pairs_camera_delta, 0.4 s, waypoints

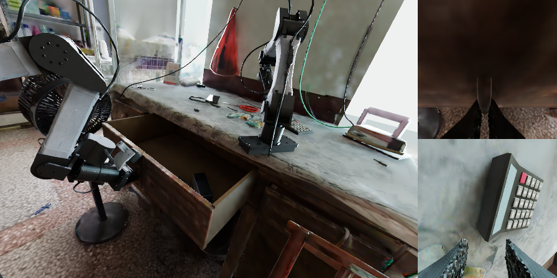R 325 -162 824, 29 95 8, 62 -13 -77, 39. L -260 134 600, 44 29 85, 75 39 -53, 9. Camera 498, 15 -88 -44

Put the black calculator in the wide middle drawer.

R: position x=+7 y=-8 z=-9 rotation rx=-1.6 ry=+0.3 rz=-2.4 grip=+1 | L: position x=+0 y=+0 z=+0 grip=-9
